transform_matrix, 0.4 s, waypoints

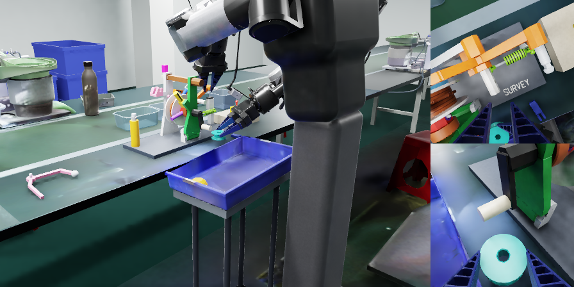R 330 9 48, 44 74 -50, 86 -51 0, 52. L 437 -44 177, 32 -13 -94, -37 -93 0, 24. Camera -569 1004 473, 64 -69 -33, -73 -68 1
right matrix: 0.259 0.859 0.441 0.330 0.429 -0.512 0.744 0.009 0.865 -0.004 -0.501 0.048; gripper: 0.052
left matrix: 0.870 -0.375 0.320 0.437 -0.352 -0.927 -0.130 -0.044 0.345 0.000 -0.939 0.177; gripper: 0.024

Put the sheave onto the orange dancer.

right matrix: 0.255 0.860 0.441 0.331 0.429 -0.510 0.746 0.009 0.866 -0.001 -0.499 0.068; gripper: 0.010
left matrix: 0.871 -0.374 0.319 0.437 -0.352 -0.927 -0.129 -0.044 0.344 0.000 -0.939 0.177; gripper: 0.025
